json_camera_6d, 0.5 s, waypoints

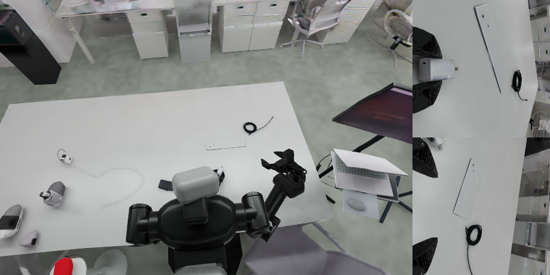R 372 109 1282, -40 -34 85, 88 -41 24, 92. L 95 239 1455, 39 -44 80, 89 39 -22, 35. Camera 1415, -2 -48 -88
{"right": {"position": [0.372, 0.109, 1.282], "rotation": [-0.267, -0.844, -0.466, 0.879, -0.411, 0.242], "gripper": 0.092}, "left": {"position": [0.095, 0.239, 1.455], "rotation": [0.215, -0.807, -0.551, 0.894, 0.390, -0.222], "gripper": 0.035}}

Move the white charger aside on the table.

{"right": {"position": [0.372, 0.109, 1.282], "rotation": [-0.267, -0.844, -0.466, 0.879, -0.411, 0.242], "gripper": 0.092}, "left": {"position": [0.064, 0.203, 1.432], "rotation": [0.214, -0.809, -0.548, 0.892, 0.391, -0.228], "gripper": 0.020}}
